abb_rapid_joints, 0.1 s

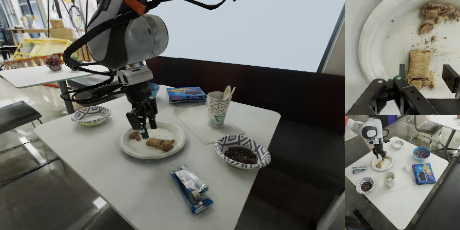R joints 38 59 -30 -86 31 123 159, 618 147 48, -21 -7 -98, 31 -95 0, 57. Camera 268 471 345, 55 -70 -45, -79 -62 0
MoveAbsJ [38.4,59.0,-30.4,-86.0,30.8,123.3,158.6], vmax, fine, tool0;
g_MoveTo 57.0;

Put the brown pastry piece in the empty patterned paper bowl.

MoveAbsJ [39.6,61.8,-31.9,-84.9,33.8,124.0,155.6], vmax, fine, tool0;
g_MoveTo 56.9;
